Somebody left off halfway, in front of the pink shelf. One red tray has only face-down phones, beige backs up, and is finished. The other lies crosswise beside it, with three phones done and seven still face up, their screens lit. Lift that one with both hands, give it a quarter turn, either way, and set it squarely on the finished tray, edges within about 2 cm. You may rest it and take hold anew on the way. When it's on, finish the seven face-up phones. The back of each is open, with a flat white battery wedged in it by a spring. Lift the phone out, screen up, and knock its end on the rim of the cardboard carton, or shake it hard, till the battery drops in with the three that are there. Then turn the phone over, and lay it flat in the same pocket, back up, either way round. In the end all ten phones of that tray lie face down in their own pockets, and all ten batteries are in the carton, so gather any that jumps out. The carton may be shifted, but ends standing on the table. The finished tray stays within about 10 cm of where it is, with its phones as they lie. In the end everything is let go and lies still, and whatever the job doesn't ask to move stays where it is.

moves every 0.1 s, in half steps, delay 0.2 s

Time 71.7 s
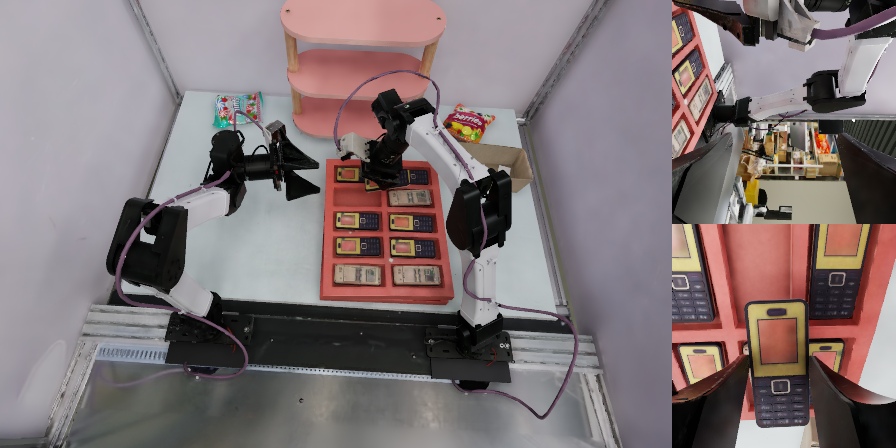C562 R535706393472596508501492600049 L492673372599501511501400503085

R604462528510492459490
R604464530510492459490
R602468535508492460490
R602478535506492458490
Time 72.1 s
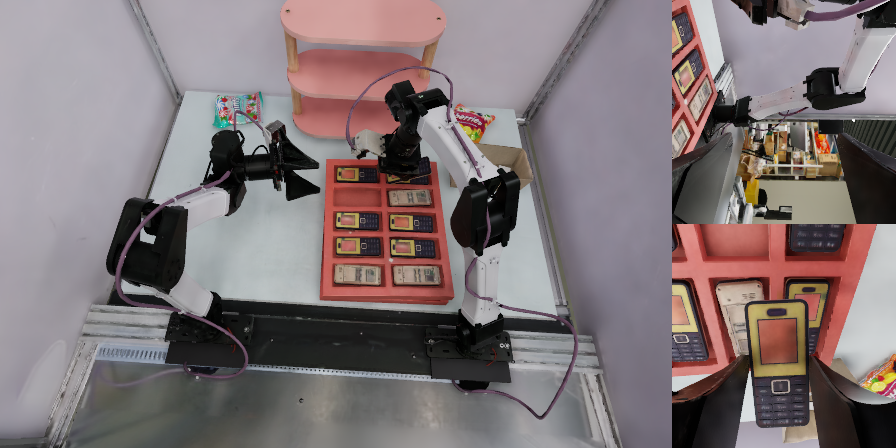C562 R548700398488598515497485599049 L492673372599501511501400503085

R602484539504492456490
R600494543502492456490
R601502547500494454490
R601504549500494454490
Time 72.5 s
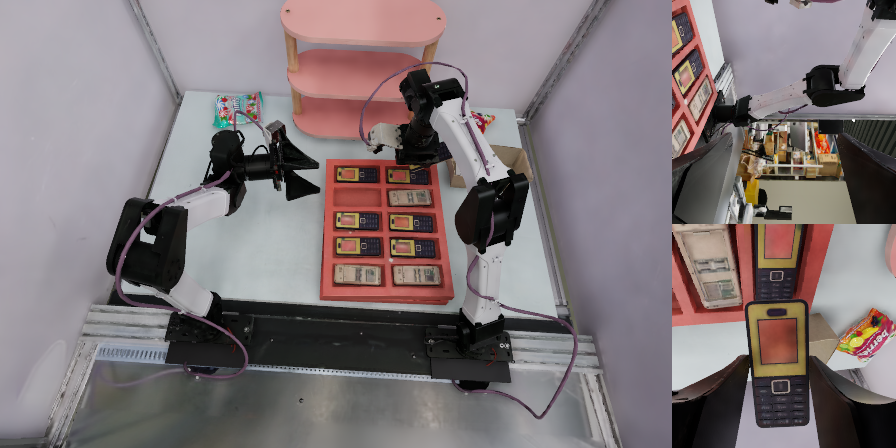C562 R561694403502598522492479597049 L492673372599501511501400503086

R576504534498494464490
R570504534498494466490
R562502533500494468490
R562504537500496470490
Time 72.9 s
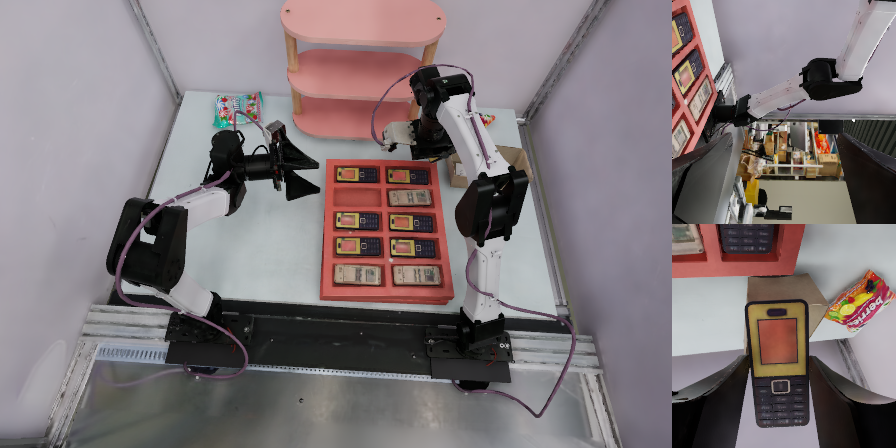C562 R572694409517596524486478597049 L492673372599501511501400503086

R552508531499498474490
R546510534501498478490
R540510534501498478490
R538510532501498480490
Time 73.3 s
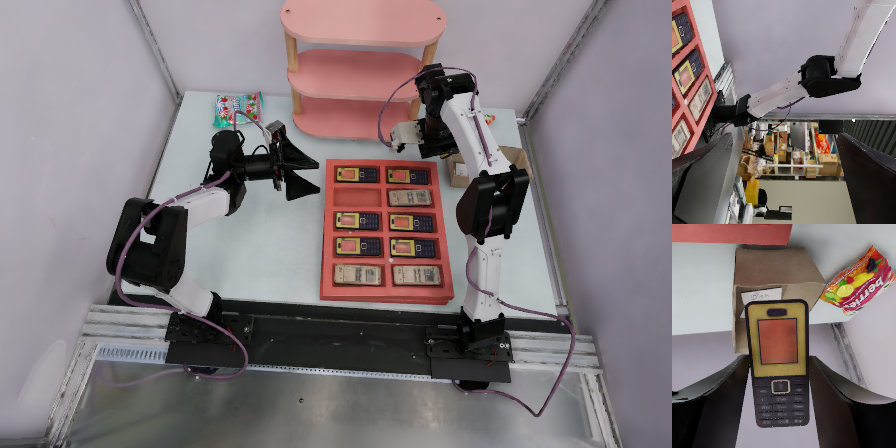C562 R578693412525594525483479596049 L492673372599501511501400503086

R538512530501500480490
R536514530501500482490
R536512528501500482490
R534512528501500484490
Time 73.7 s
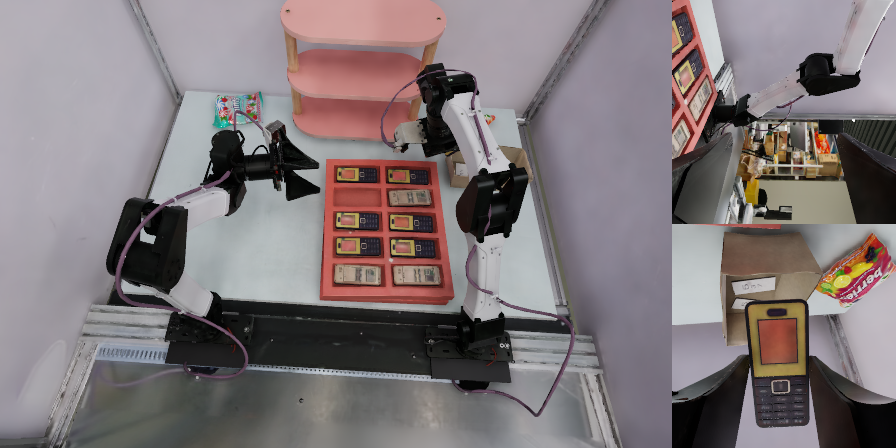C562 R581693414529592527481478596049 L492673372599501511501400503086

R533514526499500484490
R529516522499500486490
R523514519499500486490
R519512517499500488490
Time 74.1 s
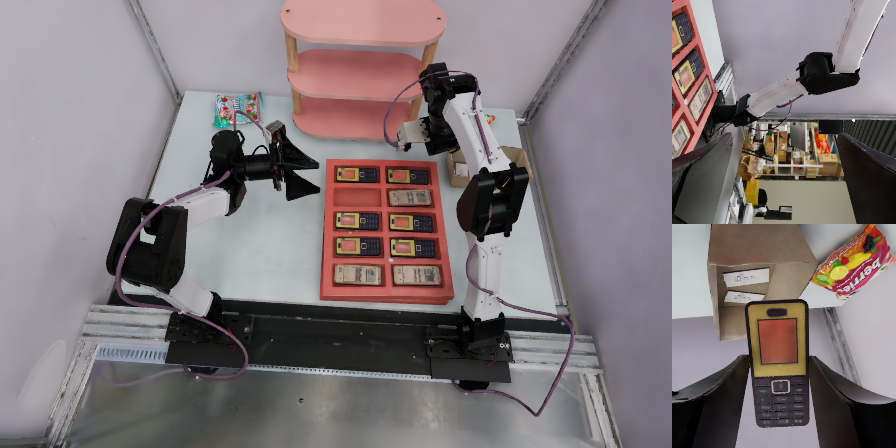C562 R583693416532590528479478595049 L492673372599501511501400503086

R517514513497502490490
R517516511495502490490
R517516509495502490490
R514514507496502492490
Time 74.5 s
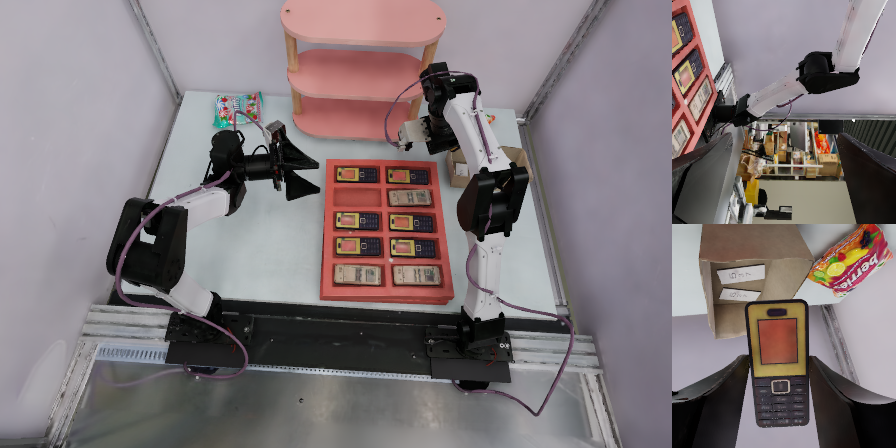C562 R584693417533590529479477595049 L492673372599501511501400503086

R512506503498502494490
R508496502
R504490500
R500494498
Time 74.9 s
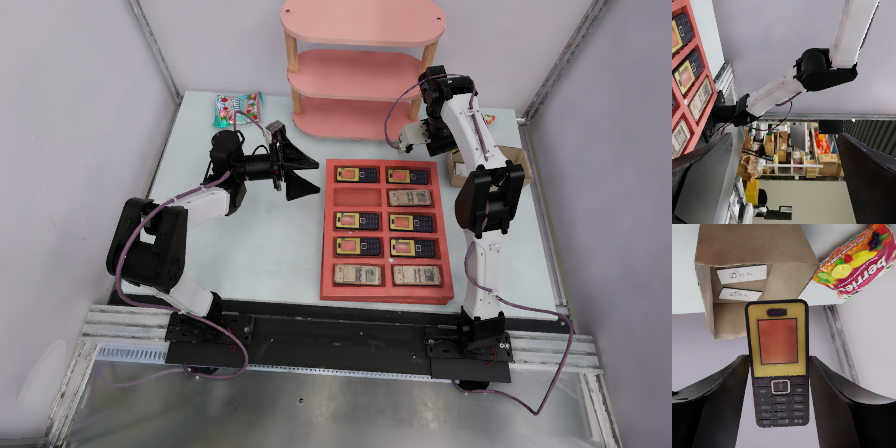C562 R585696418536589527479479596049 L492673372599501511501400503086

hold
R500502496
R500504496
hold
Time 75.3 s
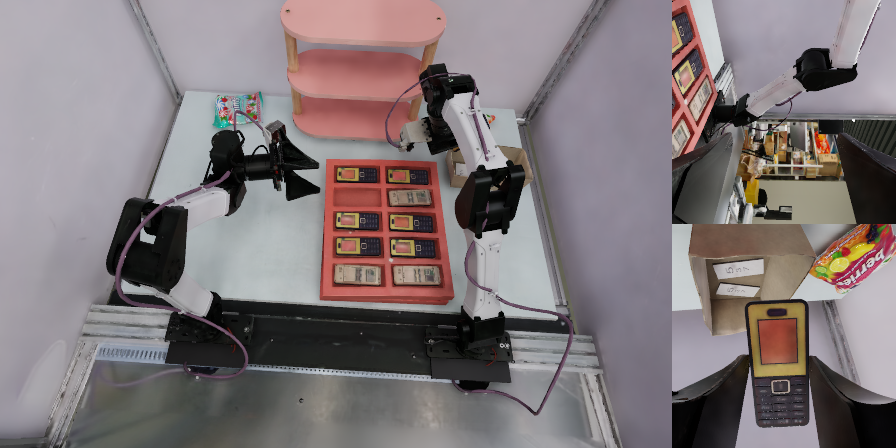C562 R586695418537589528479479595049 L492673372599501511501400503086

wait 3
R496506498501502510490
R492508498501504518490
R492538498501504518490
R492566498501504516490
R490588499503504512490
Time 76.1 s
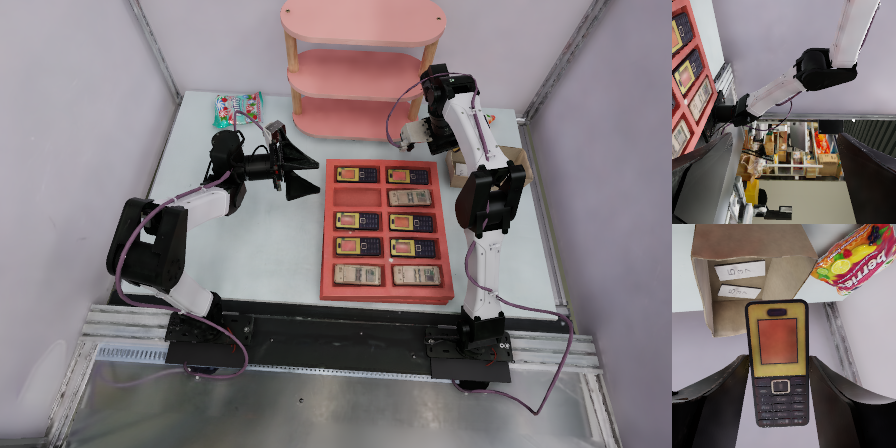C562 R586696418535590527480479596049 L492673372599501511501400503086

R486582507509502512490
R485504517520504503490
R479466517516504499490
R479440517514506493490
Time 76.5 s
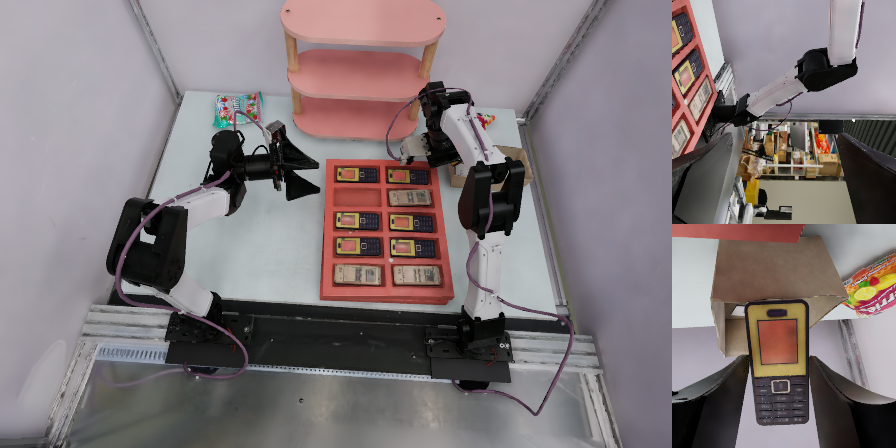C562 R588707416537590523481483597049 L492673372599501511501400503086

R483474515512506493490
R484528505506504494490
R488582493
R488540497
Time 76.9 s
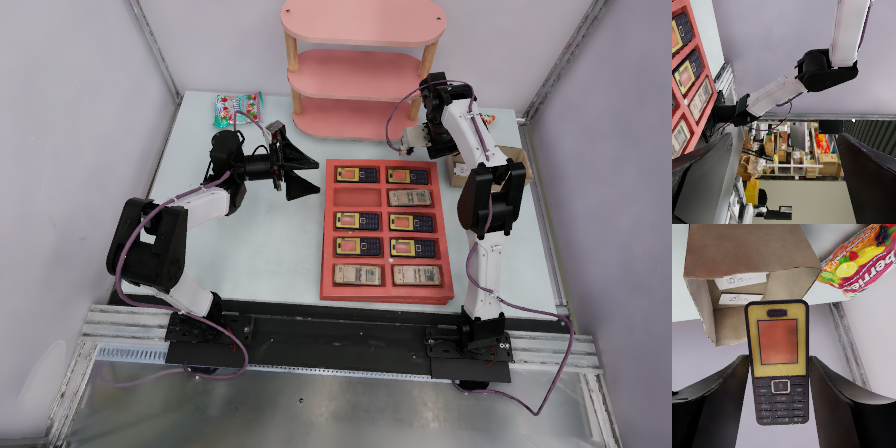C562 R587702418539588528483477596049 L492673372599501511501400503086

R486472509508502500490
R480438507506500508490
R480434507506500508490
R476442493513490515490
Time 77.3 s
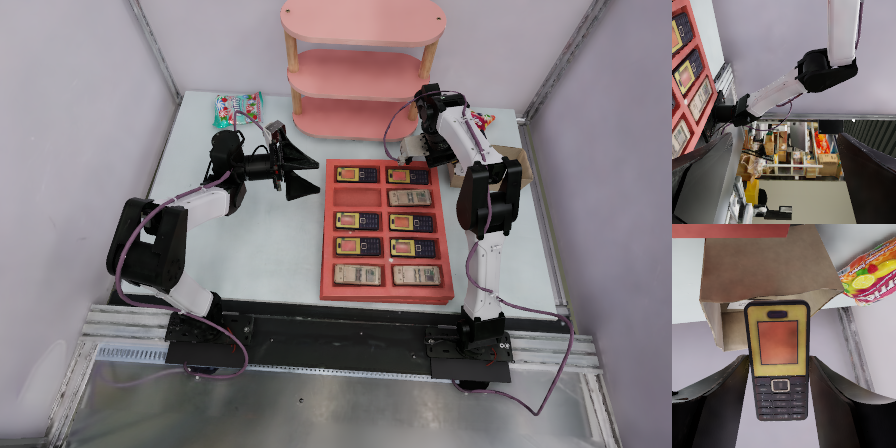C562 R588703418543586527483479596049 L492673372599501511501400503086

R473462477515482523490
R462462464522474531490 L519500509
R452428473540468536490 L539500518502502500500
R443414483552466539490 L549500525502504498500
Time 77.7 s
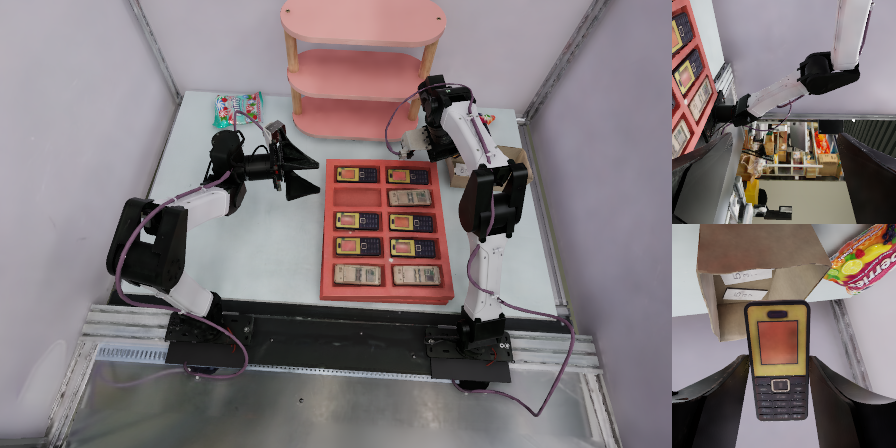C562 R587700413537588529479478595049 L492673373599501511501400503086

R439424487554464541490 L554490529506504498500
R437440489550462541490 L550482529508502496500
R435452489548462541490 L548476529510500495500
R435452489548462541490 L548474527510500493500
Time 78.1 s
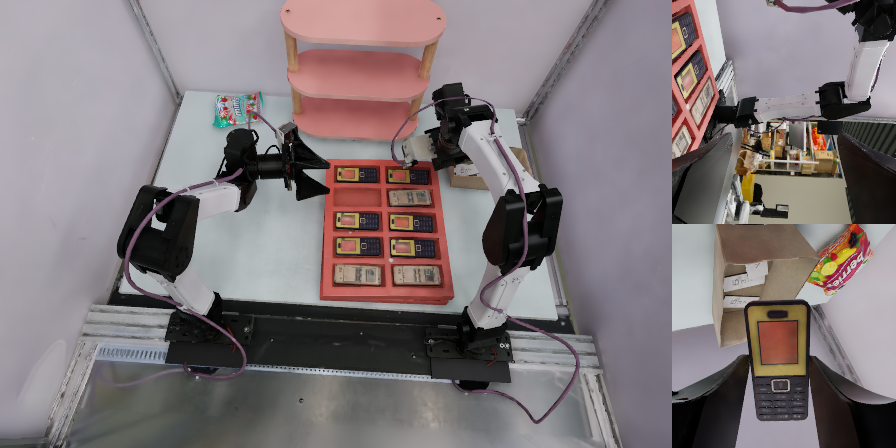C562 R582691406518585549472457586049 L499677376600503508502400507086

R433448488550462541490 L550476527508500494500
R431444486552462541490 L550478529508500494500
R431442484552460541490 L550476529508502494500
R429442482552460541490 L550476529508502494500
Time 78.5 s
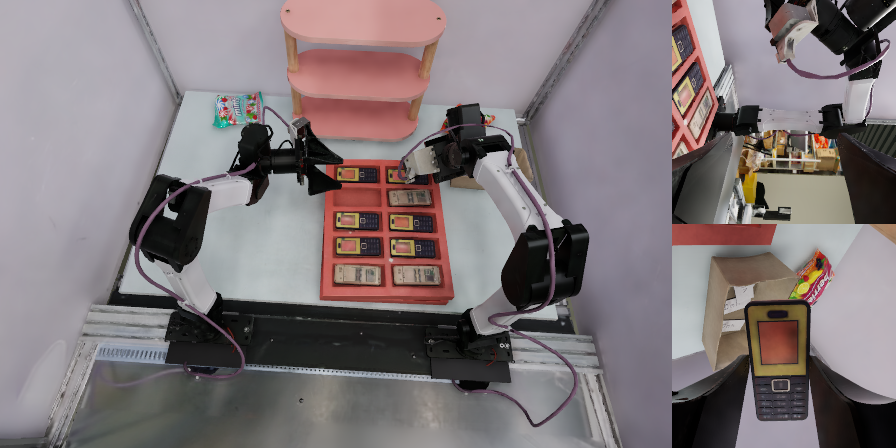C562 R576689399498578563469440574049 L507677379600502507502400505086

R429440480552458541490 L548474527508502494500
R427440478552458541490 L550476527506500494500
R425438476552458543490 L549476525506500494500
R424436474554458543490 L549476525506502494500
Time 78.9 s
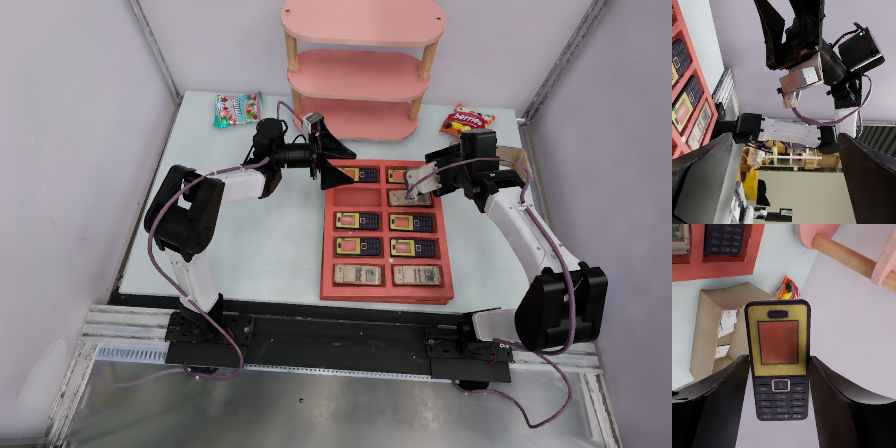C562 R570687392477564573470424558049 L514677382600501505501400504086

R424434472554456541490 L550478527504502494500
R424434468554456543490 L550478527504502494500
R424432464554456543490 L550480527
R422432460552456543490 L556480527502502496500
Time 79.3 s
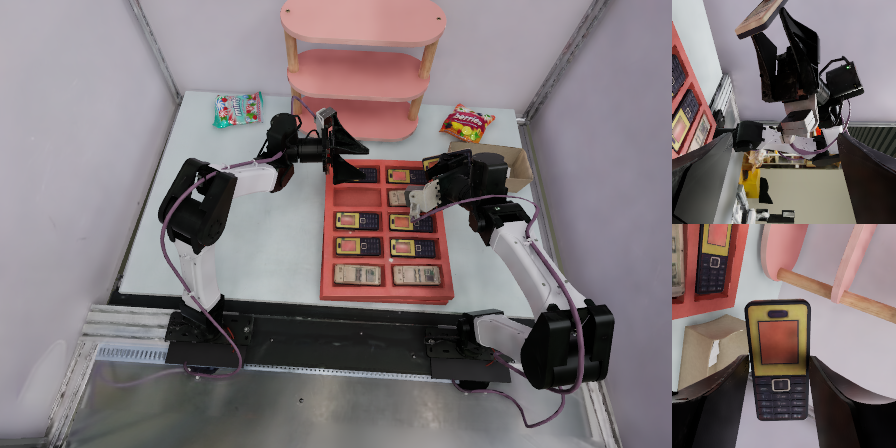C562 R564685386457546578476411539049 L521677386600500503500400503086

R424430458552456543490 L560480529502502496500
R422428456554456543490 L556482527
R421428454554456541490 L545486524500502496500
R436432463546464532490 L542488498498506498500
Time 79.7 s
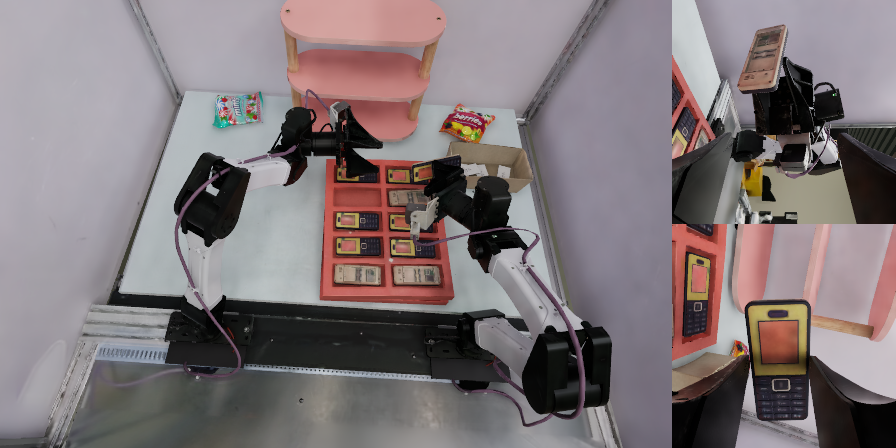C562 R556684380441524577488403521049 L529676390600499501499400500086

R452430473537472522490 L541486478498508498500
R463436480529478514490 L536484470498508498500
R469454484521482511490 L534482466500508498500
R473470483512484507490 L529482474500506498500
